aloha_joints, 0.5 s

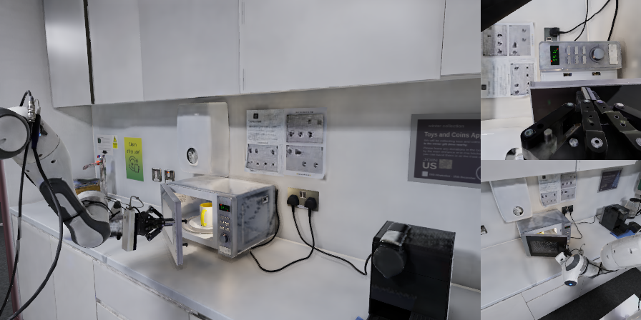R joints -15 2 37 -139 -122 120 56, 628 76 180, 89 -43 -11, -10 5 -99, 1. Camera -96 -770 551, 80 59 -13, 59 -81 -1
[-0.269, 0.028, 0.639, -2.418, -2.131, 2.101, 0.985, 0.01]

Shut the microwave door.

[-0.297, 0.392, 0.548, -2.032, -2.304, 2.092, 0.882, 0.01]
